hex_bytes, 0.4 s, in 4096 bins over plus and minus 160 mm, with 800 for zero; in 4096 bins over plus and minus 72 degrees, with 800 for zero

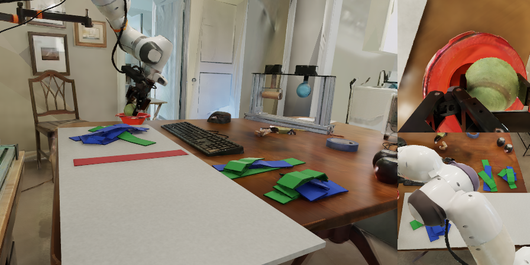R -292 184 1191, -44 90 3, -68 -35 65, 59. Camera 249, 1 22 98, 100 -5 0

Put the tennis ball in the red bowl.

7F6800801800800800C7B
